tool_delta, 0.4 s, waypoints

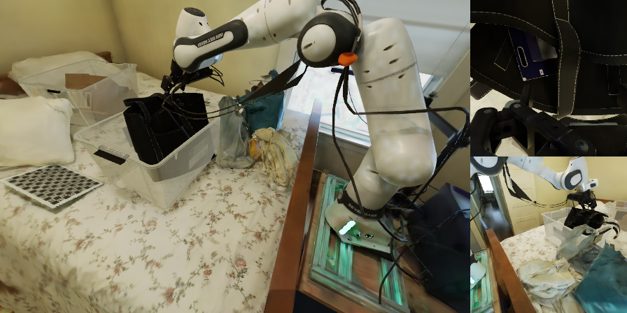R -253 341 867, -36 89 27, -55 3 -83, 88. Camera 669, 4 62 78, 100 -6 0

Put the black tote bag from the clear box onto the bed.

R489502498498498502500
